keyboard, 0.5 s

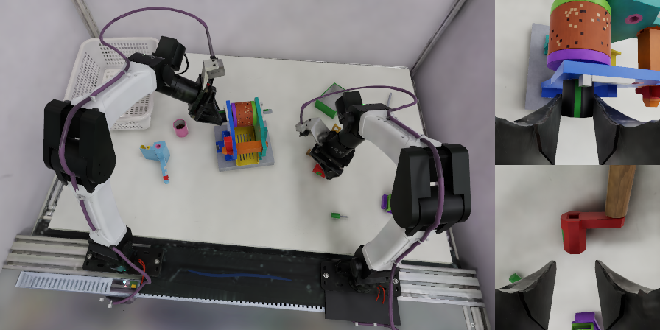R 255 785 396, -24 97 6, 56 9 83, 44. L -68 676 503, 85 53 -1, 18 -29 -94, 32. Camera 829, 1 89 46, 100 -1 0

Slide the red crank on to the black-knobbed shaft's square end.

R> w1 L> x32
